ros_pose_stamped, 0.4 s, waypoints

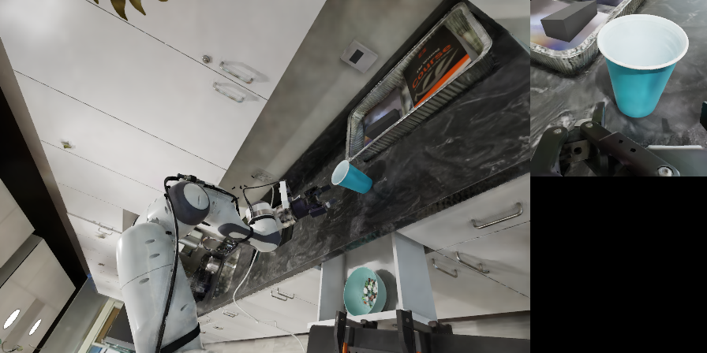R 619 133 93, 43 -75 -51, -87 -49 -3, 88. Camera 70 -543 529, 57 80 -20, 25 -40 -88
pose: {position: {x: 0.6194, y: 0.1328, z: 0.0933}, orientation: {x: 0.745, y: -0.444, z: 0.434, w: 0.241}}
gripper: {position: 0.0879}

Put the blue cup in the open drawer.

pose: {position: {x: 0.6623, y: 0.0691, z: 0.0451}, orientation: {x: 0.748, y: -0.437, z: 0.432, w: 0.251}}
gripper: {position: 0.0877}
